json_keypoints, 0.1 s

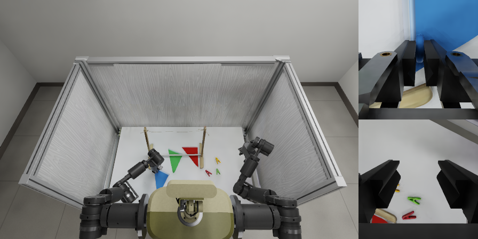R 444 -403 215, 14 -7 -99, -90 -42 -10, 43. L 419 228 16, 1 0 -100, -90 43 -1, 8. Camera -124 26 1543, 56 2 -83, 1 -100 -1
{"right": {"points": [427.3, -395.3, 333.1, 472.9, -389.8, 217.8, 415.6, -416.6, 211.4]}, "left": {"points": [417.8, 227.5, 136.5, 406.5, 233.8, 16.3, 431.9, 221.5, 16.6]}}

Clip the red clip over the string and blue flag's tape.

{"right": {"points": [425.6, -375.4, 296.7, 477.8, -369.5, 183.9, 416.0, -389.4, 173.4]}, "left": {"points": [418.1, 227.4, 136.4, 410.3, 232.0, 16.3, 428.3, 223.3, 16.5]}}
